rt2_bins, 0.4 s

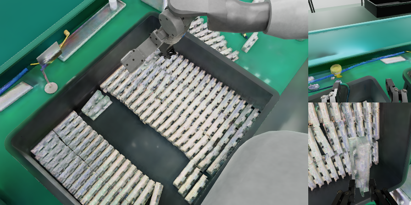R 449 -357 206, 34 -16 -92, 92 -12 36, 22. L 470 327 352, 93 -27 -24, -27 -96 1, 72. Camera 139 58 907, 27 -35 -90, -79 -62 0

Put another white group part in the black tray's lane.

0 144 210 85 128 146 137 255 128 128 128 128 128 128 0
